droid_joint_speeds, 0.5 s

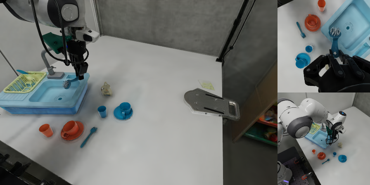R joints -7 32 13 -109 -2 132 32, 588 85 194, -15 10 -98, 41 91 3, 26. Camera 218 -364 564, 68 29 -67, 39 -92 1

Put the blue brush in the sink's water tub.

[0.18, 0.29, 0.07, 0.12, 0.11, 0.02, 0.24, 1.00]
